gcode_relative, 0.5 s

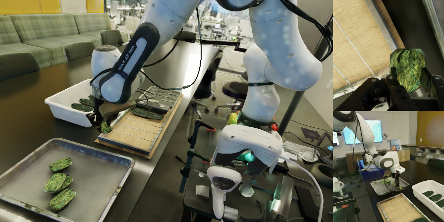R 567 196 98, 13 -7 -99, 38 93 -1, 38. Camera 123 716 586, 28 -82 -50, -92 -38 12

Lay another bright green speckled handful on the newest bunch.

G91 G1 X-12.7 Y-71.0 Z-1.7 A0.1 B-0.3 C6.3 S0.4
